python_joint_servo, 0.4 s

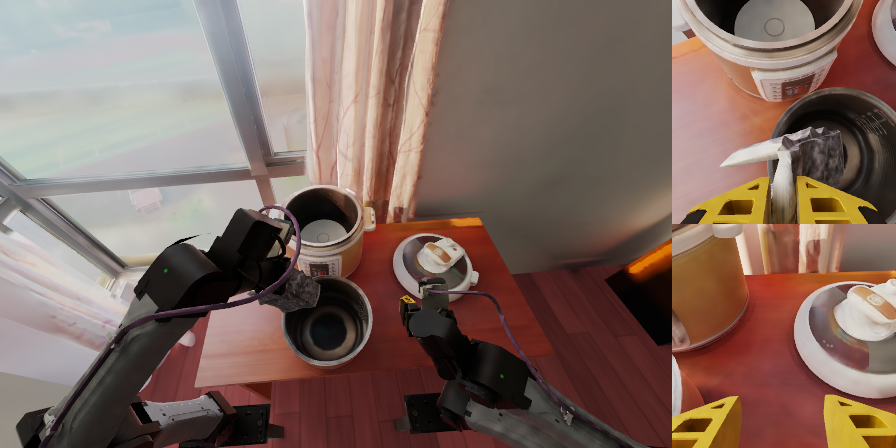R joints 51 34 40 -46 42 30, 206 -203 231, 88 1 -48, 1 -100 0, 38. L joints -42 79 104 -80 -12 -17, 245 104 351, 55 -23 -80, -36 -93 1, 8. Camera -45 -6 835, 63 -2 -77, -5 -100 -2
right.servo_j([0.883, 0.601, 0.694, -0.799, 0.739, 0.527])
right.gripper.move(0.038)
left.servo_j([-0.734, 1.372, 1.809, -1.395, -0.203, -0.304])
left.gripper.move(0.008)

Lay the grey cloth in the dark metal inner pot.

right.gripper.move(0.039)
left.servo_j([-0.906, 1.475, 1.922, -1.406, -0.260, -0.367])
left.gripper.move(0.000)
